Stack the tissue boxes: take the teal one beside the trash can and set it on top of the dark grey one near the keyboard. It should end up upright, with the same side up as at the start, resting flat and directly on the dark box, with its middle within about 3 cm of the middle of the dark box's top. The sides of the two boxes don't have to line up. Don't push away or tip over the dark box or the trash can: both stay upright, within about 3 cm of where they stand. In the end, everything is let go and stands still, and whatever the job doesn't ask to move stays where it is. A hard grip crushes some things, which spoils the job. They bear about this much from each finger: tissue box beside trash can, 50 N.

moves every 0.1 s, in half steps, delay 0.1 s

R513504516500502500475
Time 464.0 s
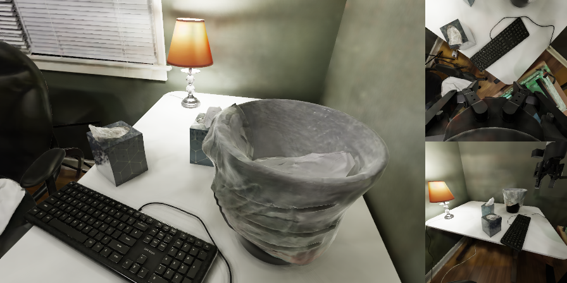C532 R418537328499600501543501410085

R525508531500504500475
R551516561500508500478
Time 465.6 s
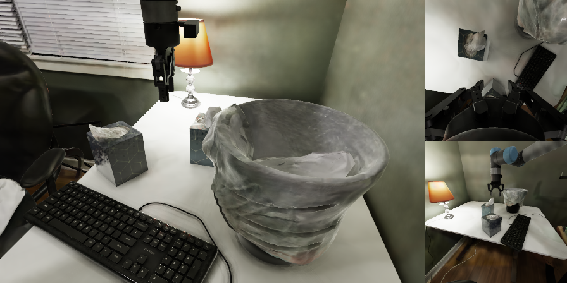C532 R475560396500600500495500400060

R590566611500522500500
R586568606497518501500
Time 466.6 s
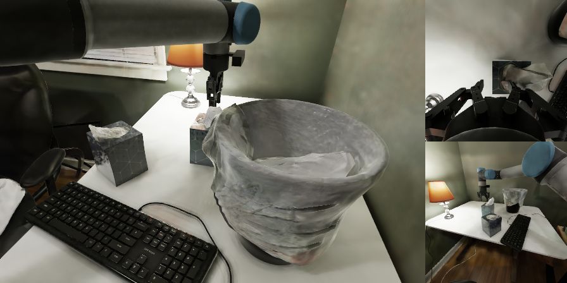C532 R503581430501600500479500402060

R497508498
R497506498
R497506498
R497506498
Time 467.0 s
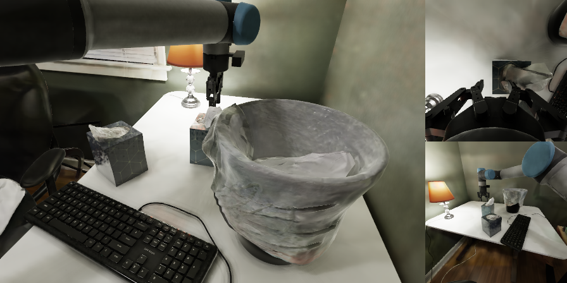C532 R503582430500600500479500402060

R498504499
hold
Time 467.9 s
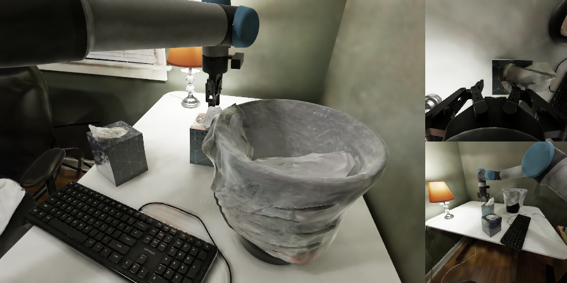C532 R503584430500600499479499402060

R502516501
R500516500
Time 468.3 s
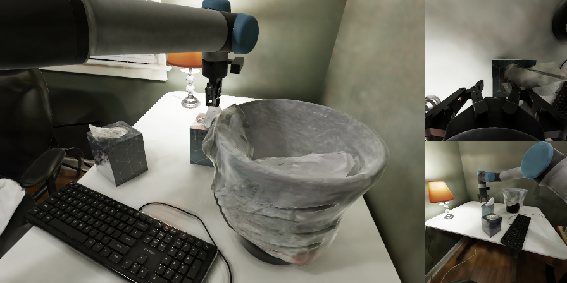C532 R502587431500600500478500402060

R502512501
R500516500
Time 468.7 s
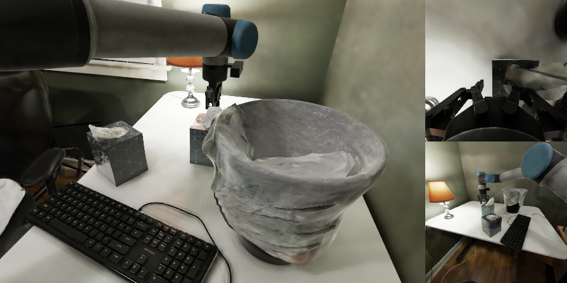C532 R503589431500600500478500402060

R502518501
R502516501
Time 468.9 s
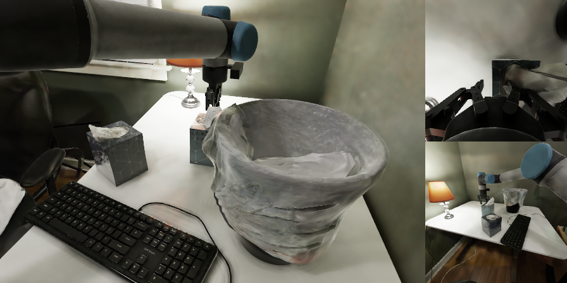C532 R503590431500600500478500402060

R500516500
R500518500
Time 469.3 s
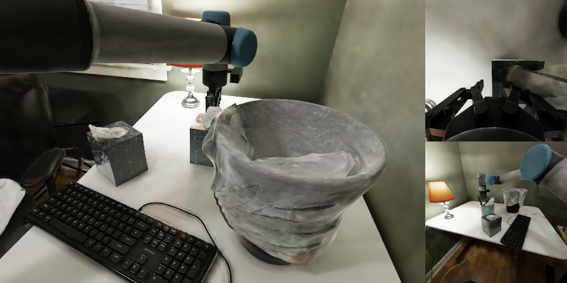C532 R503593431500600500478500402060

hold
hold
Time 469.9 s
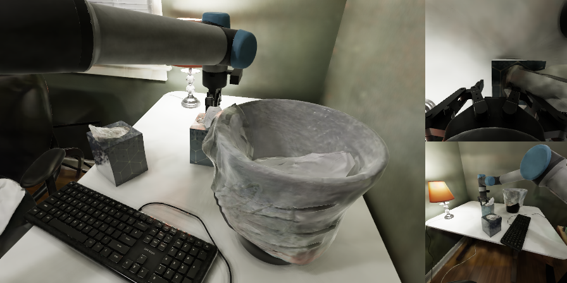C532 R502594431500600500478500402059

R501500498500500500460
R502498501500500500460
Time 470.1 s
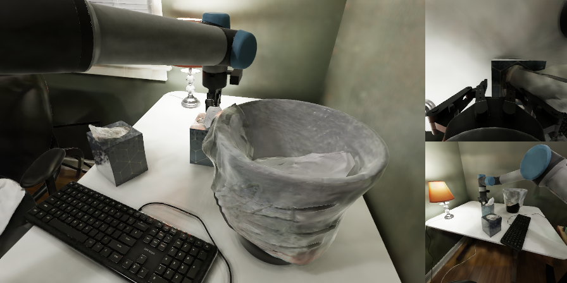C532 R502594431500600500478500402035

R502498501500500500472
R503498499500500500484
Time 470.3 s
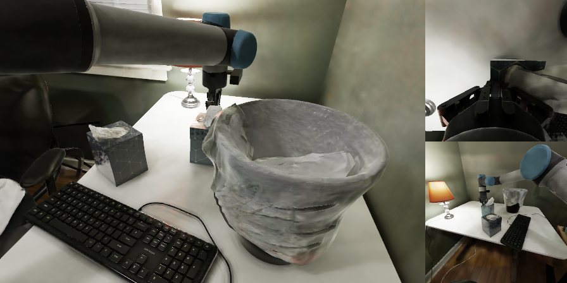C532 R503594431500600500478500402017

R501484498500500500484
R501468498500500500484
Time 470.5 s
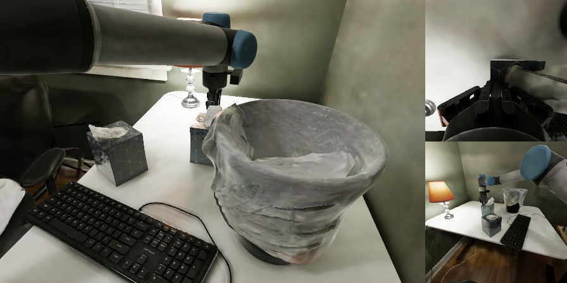C532 R503594431500600500478500402017

R496438495
R494416494
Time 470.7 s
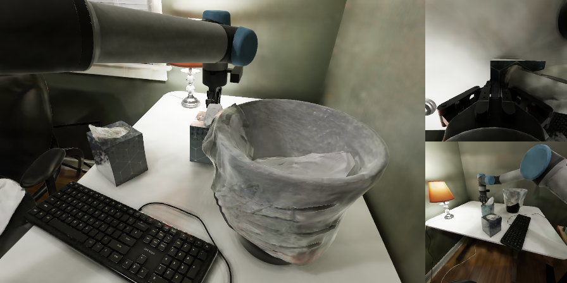C532 R502592430499600499478499402017

R480390484
R470376477
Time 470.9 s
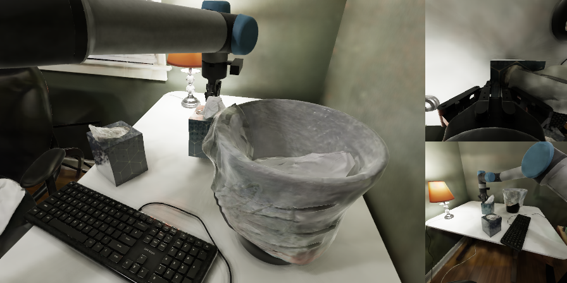C532 R502585430499600499478499402017

R444370465
R427376461
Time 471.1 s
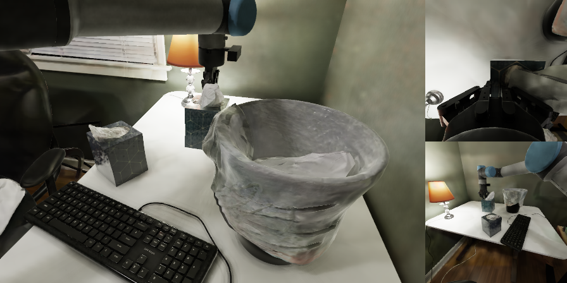C532 R499575427499600499478499402017

R402396456
R393410455
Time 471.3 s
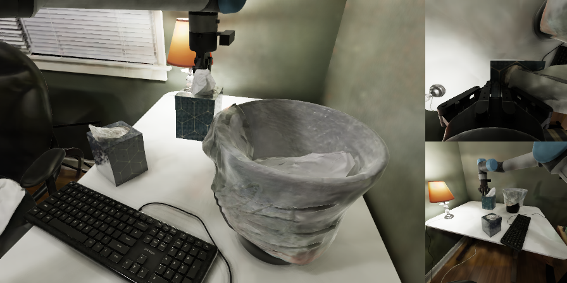C532 R492565423499600499478499402017

R379428455
R373438456
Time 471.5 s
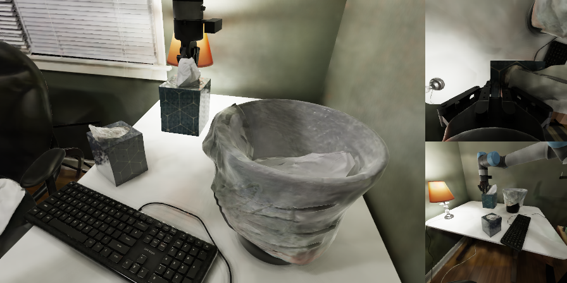C532 R482558419499600499478499402017

R367456461
R365468465
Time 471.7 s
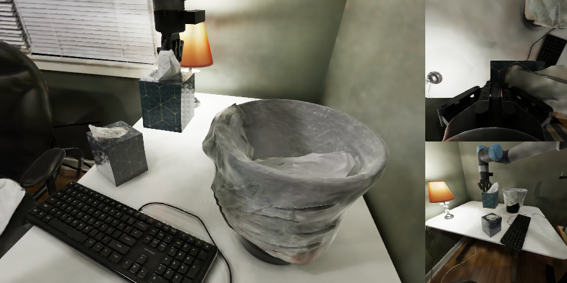C532 R471554415499600499478499402017

R365486472
R366496478
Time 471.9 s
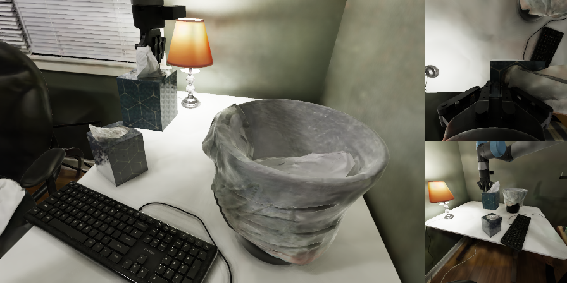C532 R459552412499600499478499402017

R385512485
R402518492
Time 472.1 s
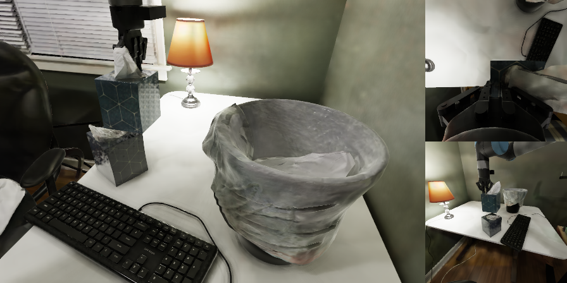C532 R447553410499600499478499402017

R432520500
R450516503
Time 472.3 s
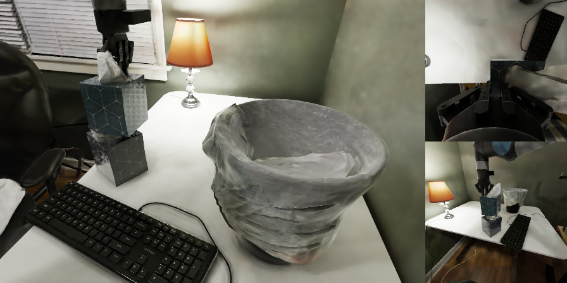C532 R439556410499600499478499402017

R476506503
R487498501
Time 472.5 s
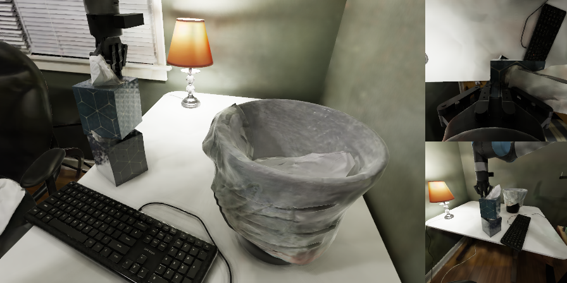C532 R436557410499600499478499402017

R497492501
R497492501
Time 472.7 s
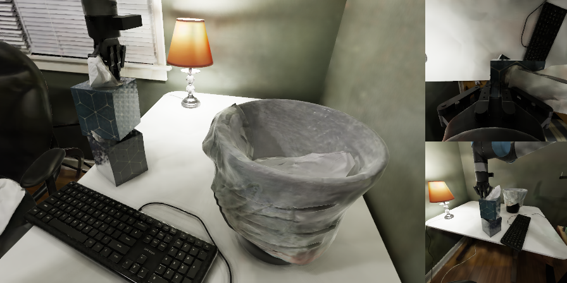C532 R435558410499600499478499402017

R497492501
R497492501
R497494501
R500496500
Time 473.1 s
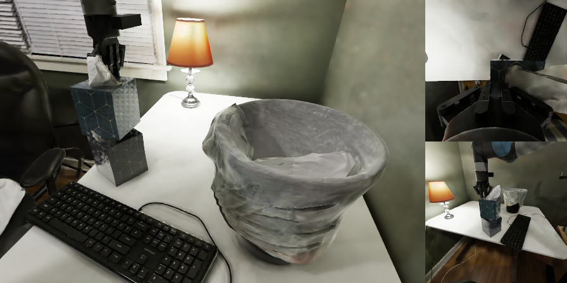C532 R435557410500600500478499402017

hold
hold
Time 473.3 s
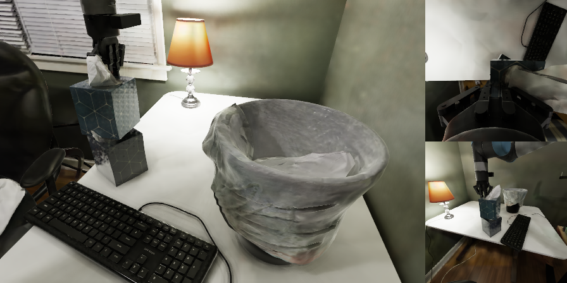C532 R435557410500600500478500402017

hold
R500506500
R500514500
R500522500
R500524500
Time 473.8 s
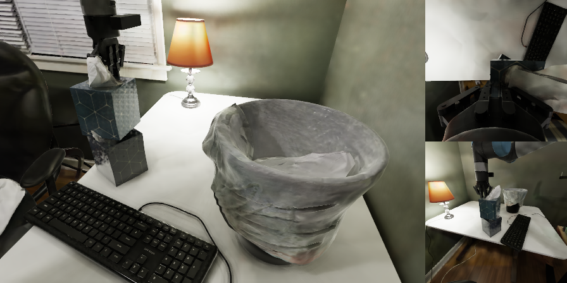C532 R435558410500600500478500402017

R500526500
R500524500
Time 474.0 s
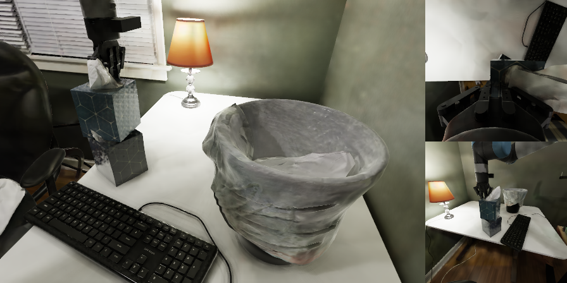C532 R435559410500600500478500402017

R500520500
R498514499
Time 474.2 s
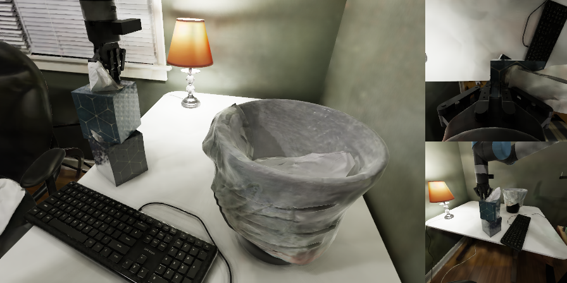C532 R435560410500600500478500402017

R498512499
R498512499
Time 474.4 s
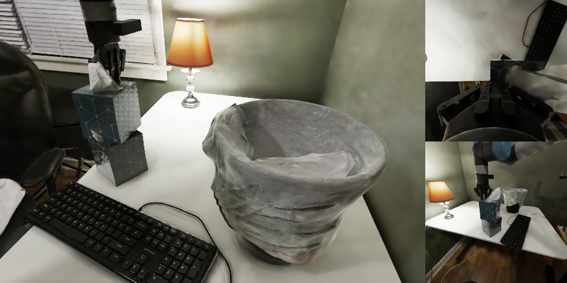C532 R435561410500600500478500402017

R500510500
R500510500
R500508500
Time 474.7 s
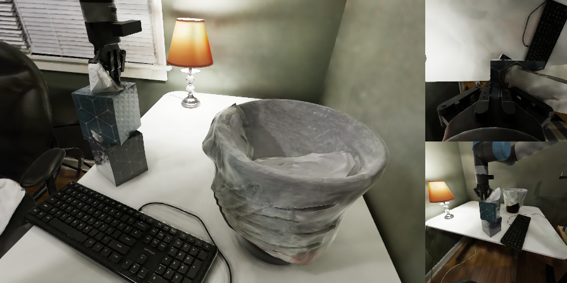C532 R435561410500600500478500402017

R500504500
hold
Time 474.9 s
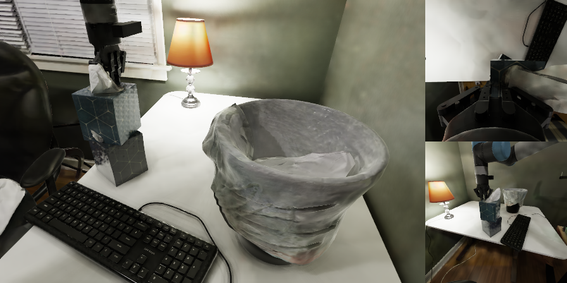C532 R435562410500600500478500402017

hold
R500502500500500500540
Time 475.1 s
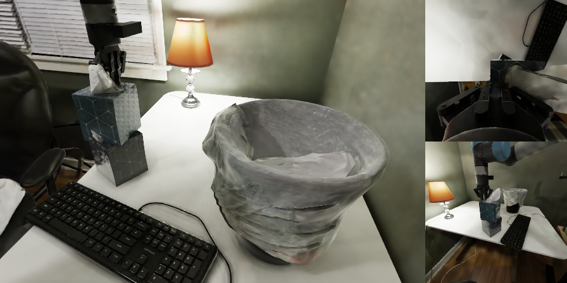C532 R435562410500600500478500402017

R500502500500500500540
R500502500500500500540
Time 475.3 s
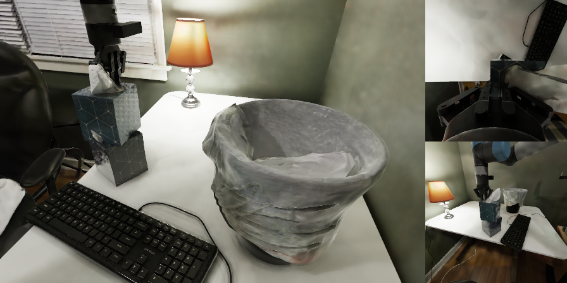C532 R435562410500600500478500402022

R500500500500500500540
R500482500500500500540
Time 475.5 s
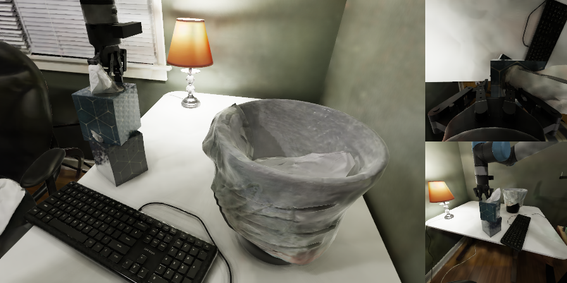C532 R435562410500600500478500402045

R500466500500500500534
R500430500500500500522
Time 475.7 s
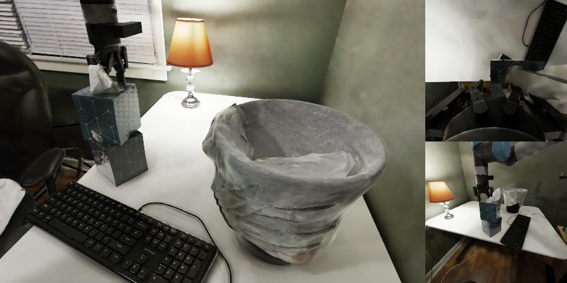C532 R435561410500600500478500402069

R500404500500500500510
R500384500
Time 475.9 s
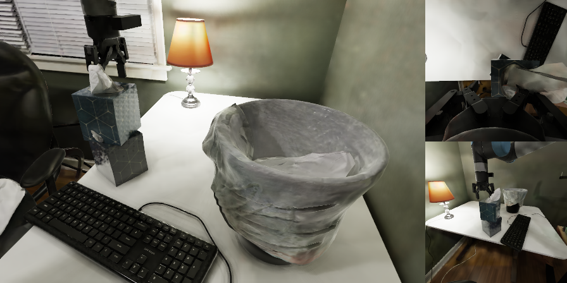C532 R435556410499600499478499402085

R500382500
R500404500
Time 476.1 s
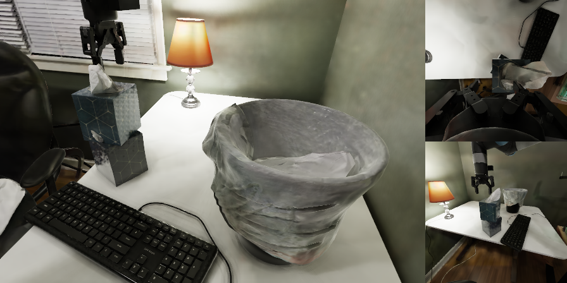C532 R435546410499600499478498402085

R500426500
R500460500
